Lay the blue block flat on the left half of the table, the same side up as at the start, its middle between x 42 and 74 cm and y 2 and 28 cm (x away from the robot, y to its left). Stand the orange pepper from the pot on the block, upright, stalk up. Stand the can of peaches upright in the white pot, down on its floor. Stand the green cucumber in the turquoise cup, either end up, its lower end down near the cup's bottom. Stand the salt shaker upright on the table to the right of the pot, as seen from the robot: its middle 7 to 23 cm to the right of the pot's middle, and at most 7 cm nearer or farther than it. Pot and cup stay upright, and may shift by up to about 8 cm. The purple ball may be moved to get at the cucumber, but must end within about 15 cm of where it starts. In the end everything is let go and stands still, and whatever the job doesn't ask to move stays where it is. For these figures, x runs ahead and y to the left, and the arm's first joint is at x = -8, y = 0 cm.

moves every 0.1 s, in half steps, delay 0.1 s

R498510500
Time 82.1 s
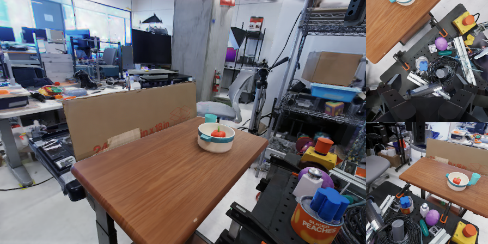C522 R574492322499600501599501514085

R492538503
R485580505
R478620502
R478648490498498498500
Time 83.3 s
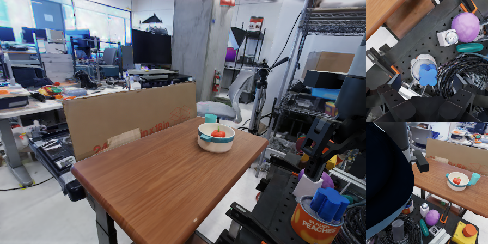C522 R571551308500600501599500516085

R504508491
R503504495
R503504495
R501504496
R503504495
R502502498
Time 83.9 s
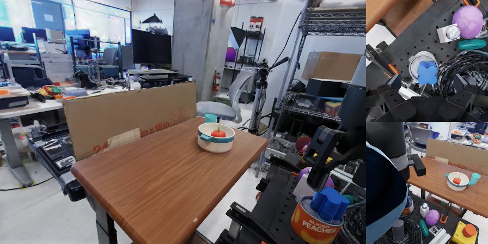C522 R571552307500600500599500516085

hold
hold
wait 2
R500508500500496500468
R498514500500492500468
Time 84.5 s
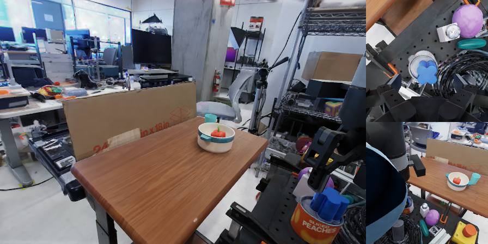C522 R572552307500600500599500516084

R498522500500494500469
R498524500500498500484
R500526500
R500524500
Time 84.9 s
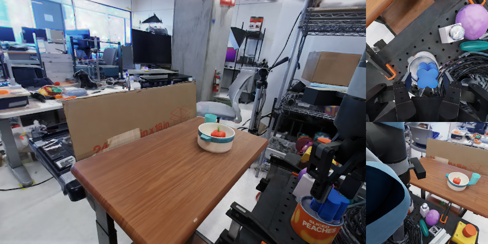C522 R571556307500600500598500519053

R500520500
R500516500
R500514500
R500514500
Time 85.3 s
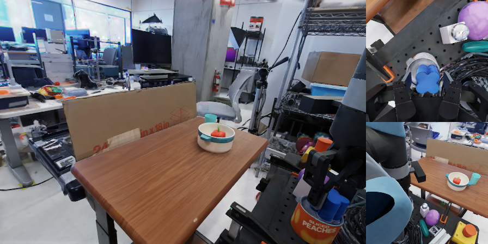C522 R571559307500600500598500519053

R502510500
R502506498
R500500498500500500460
R500498500500500500460
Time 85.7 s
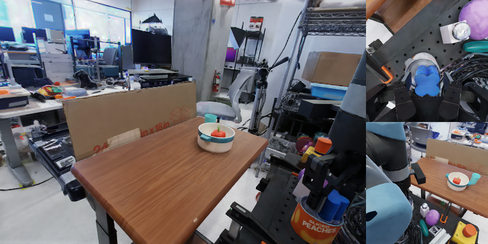C522 R571560307500600500598500519053

R500498500500500500460
R500498502500500500463
R498496502500500500466
R498496502500500500466
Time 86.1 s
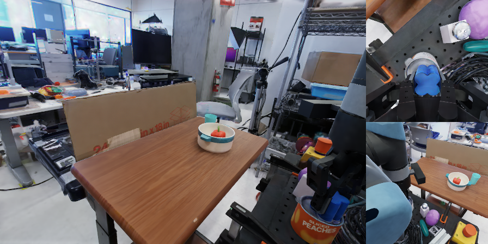C522 R571560307500600500598500519034

R500484500500500500466
R500474500
R498464502
R498474502
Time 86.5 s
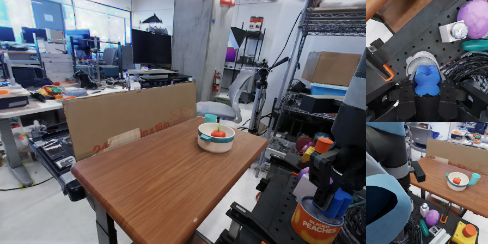C522 R572557307501600499598500519034

R498486502
R498496502
hold
hold
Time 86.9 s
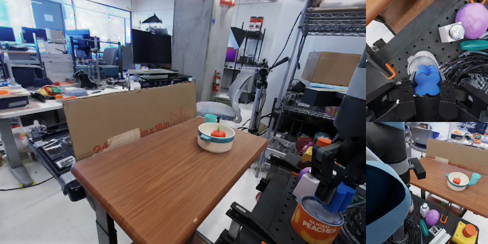C522 R571555307500600500598500519034

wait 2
R489496508500494500490
R461492530500480500490
R417492558500460500490
R372500578500442500490
R339518587500432500490
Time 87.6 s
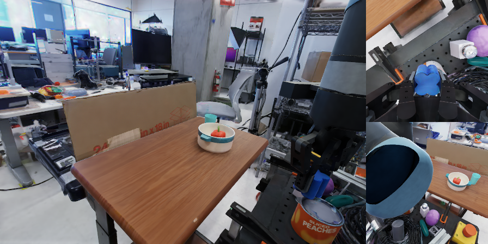C522 R558554316500600500592500539034

R318540580500426500490
R315562565500426500490
R327574542500432500490
R360572524500446500490
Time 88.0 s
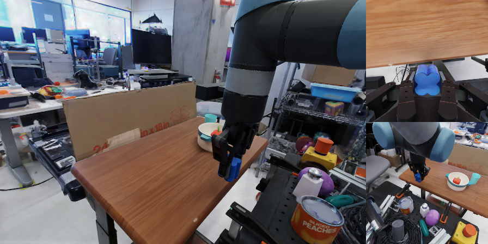C522 R525563329500600500565500576034

R410552510500466500490
R462526503500486500490
R492508499
hold
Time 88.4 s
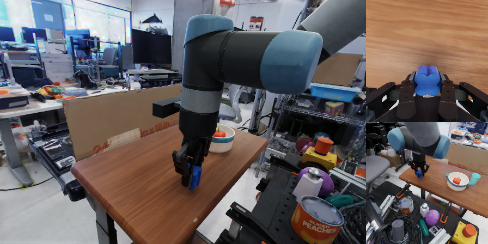C522 R514569331500600500553500585034

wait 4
R500514498
R500522498
R500522498
R500516500
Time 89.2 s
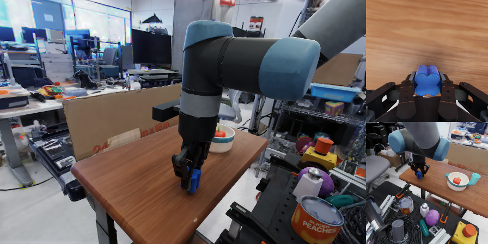C522 R514572331500600500553500585034

R502512500
R502510500
R502506500
R500504500500500500523
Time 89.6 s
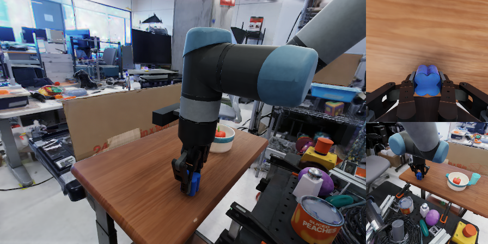C522 R514573331500600500553500585034

R500504500500500500523
R500502500500500500523
R502502500500500500517
R502490500
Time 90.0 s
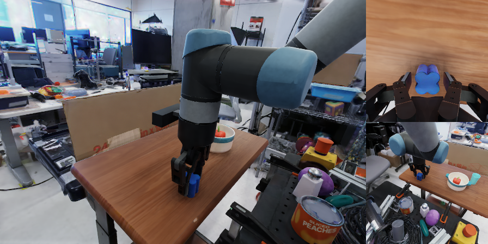C522 R514574331500600500553500585055

R502476500
R500466500
R498464502
R498464502
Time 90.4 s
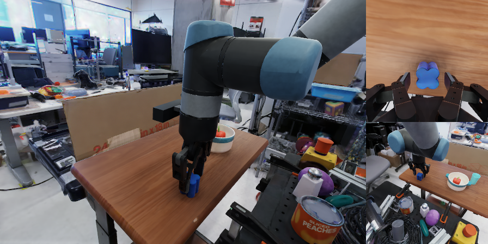C522 R514570330500600500553500585057

R498462502
R498472502
R496484503
R498492502
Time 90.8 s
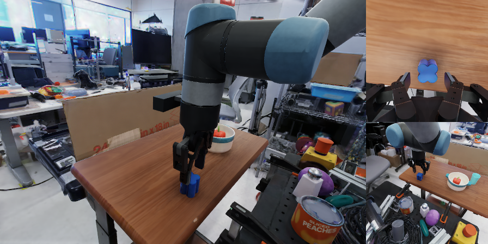C522 R514566330500600500553500585057

R498494502
R498494502
R498496502
R498496502
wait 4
R508494535
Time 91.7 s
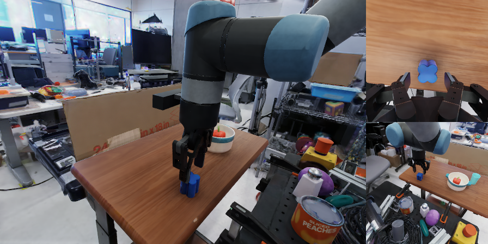C522 R514565330500600500553500585057

R532478620
R573460720
R616450778
R589470683
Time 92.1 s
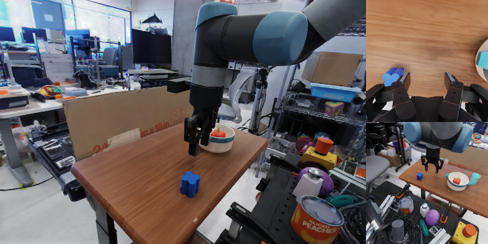C522 R525558363500600501553499585057

R593474652
R574482604
R563486586
R518502519
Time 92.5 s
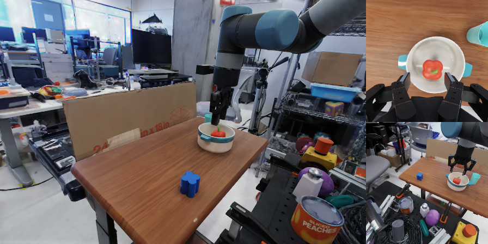C522 R539553386500600501553499585057

R502508500
R502508500
R500504500
hold
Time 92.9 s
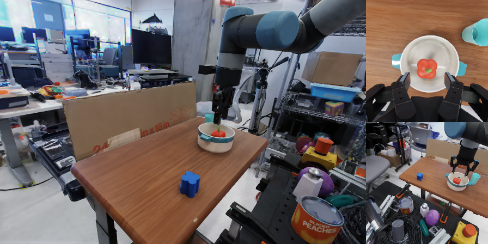C522 R539554386500600501553500585057

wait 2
R500512500500502500500
R500524500500506500500
R502534498500508500500
R502534498498508500500
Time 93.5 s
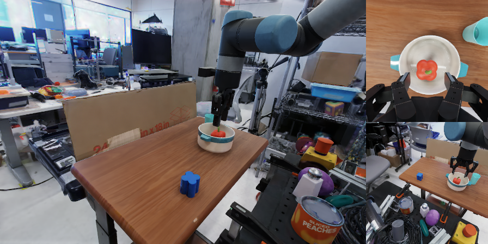C522 R539557386500600501555500583057

R502532498498506500500
R500532500500506500500
R502532500500508500500
R502534498500508498500
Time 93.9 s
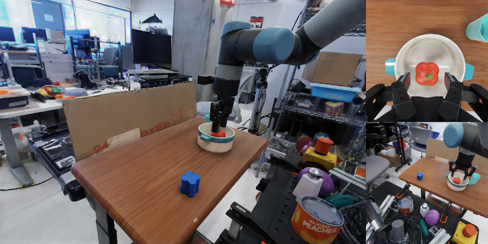C522 R539562386500600500558500581057

R501534496500508498500
R500532498500506500500
R500524498
R500516498
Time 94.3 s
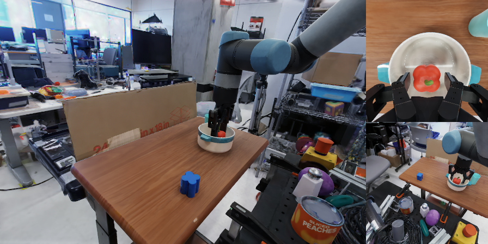C522 R539568386500600500562500578057

R502510498
R502506498
R500502498500502500460
R500500498500502500460
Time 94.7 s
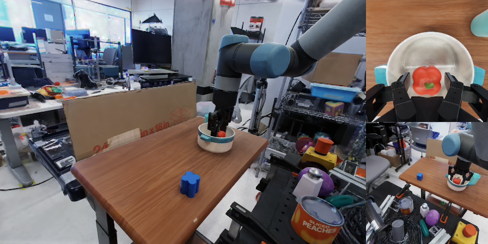C522 R539569386500600500562500578056

R500498498500500500460
R500498498500500500460
R500498498500500498460
R500496498500500500460
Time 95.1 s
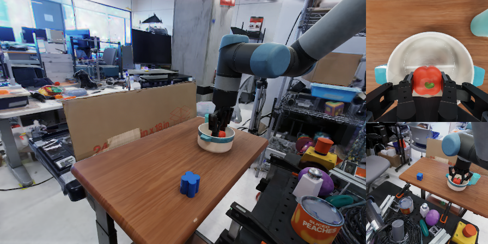C522 R539569386500600500563500578040

R500484498500500500460
R500472500
R500464502
R500462502
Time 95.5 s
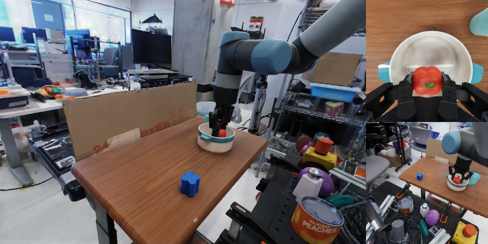C522 R540566385500600499562501578039

R498462502
R499460504
R499464504
R499464504
